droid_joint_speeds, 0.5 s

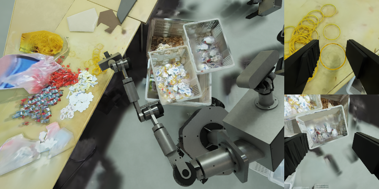R joints 157 6 -52 -112 102 132 7, 290 -523 238, 28 -4 -96, 61 -76 21, 72. L joints -29 84 -80 -34 -3 67 -9, 751 216 45, 59 -18 -78, -29 -96 0, 45. Camera 264 393 1024, 15 -16 -98, -72 -70 0

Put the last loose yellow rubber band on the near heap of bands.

[0.00, 0.00, 0.00, 0.00, 0.00, 0.00, 0.00, 0.00, -0.01, -0.12, -0.05, -0.15, -0.07, 0.15, 0.12, 0.44]
